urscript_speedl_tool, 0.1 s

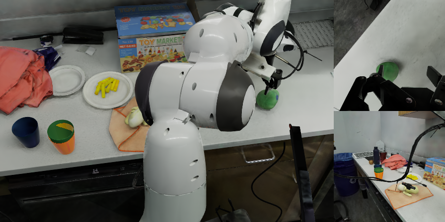R 279 907 869, 0 100 0, -78 0 62, 88. Camera 1015, 0 76 65, 100 0 0

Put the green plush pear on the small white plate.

speedl(in_tool([-0.046, -0.050, 0.005, 0.00, 0.00, 0.00]), a=5)
rq_move(0)
